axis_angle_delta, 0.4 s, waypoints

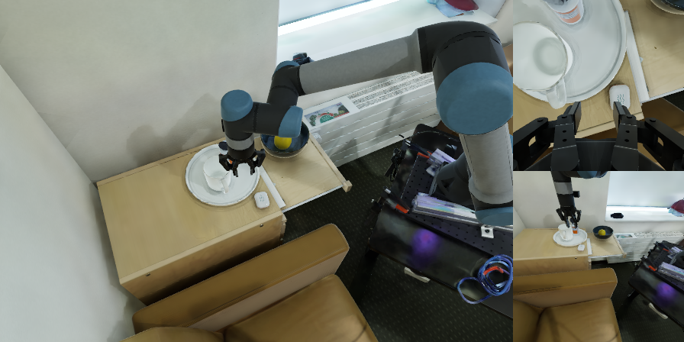R 614 344 194, -3 -2 -100, -80 -60 3, 38. Camera 306 805 1042, 27 -47 -84, -87 -49 0

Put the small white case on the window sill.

position: -6.1 -0.7 -4.0; rotation: 0.13 -0.22 0.97 6.1; gripper: 3.8
